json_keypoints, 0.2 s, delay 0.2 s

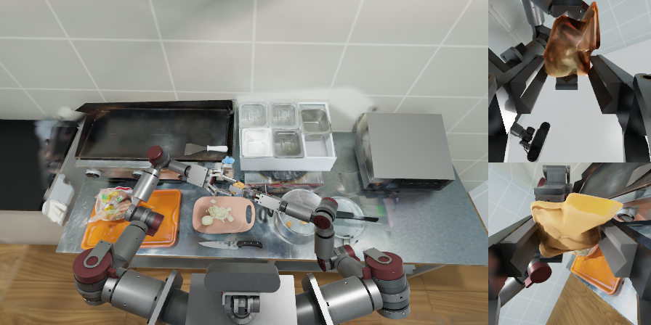R 380 37 471, 43 88 -18, 44 -38 -82, 48. L 376 48 484, -43 -89 18, 80 -27 54, 39. Camera -109 -4 1399, 55 1 -83, 3 -100 1
{"right": {"points": [328.3, -69.1, 492.0, 365.2, 49.8, 498.6, 394.9, 24.4, 443.2]}, "left": {"points": [427.2, 154.2, 461.6, 399.6, 39.9, 499.5, 352.3, 56.1, 467.8]}}

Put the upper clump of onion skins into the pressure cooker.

{"right": {"points": [327.6, -68.6, 492.5, 374.2, 42.0, 481.0, 384.5, 33.2, 461.8]}, "left": {"points": [427.3, 154.0, 461.2, 410.9, 35.9, 506.8, 341.3, 59.7, 460.1]}}
